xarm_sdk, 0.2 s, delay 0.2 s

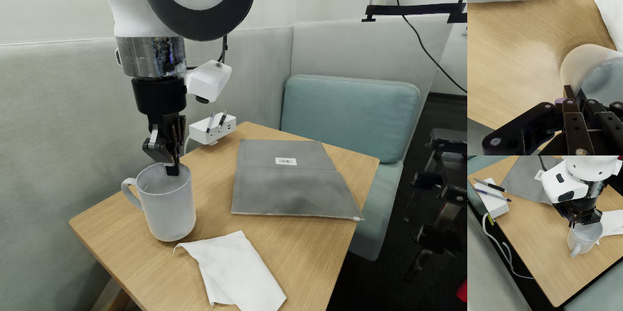R 622 253 116, 0 0 -100, -41 91 0, 6. Camera 350 491 353, 44 -73 -52, -86 -51 0
arm.set_servo_cartesian([622.5, 253.0, 116.0, -180.0, -0.2, -155.8])
arm.set_gripper_position(54)

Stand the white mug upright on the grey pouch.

arm.set_servo_cartesian([603.5, 205.7, 159.0, -180.0, -0.3, -181.3])
arm.set_gripper_position(4)
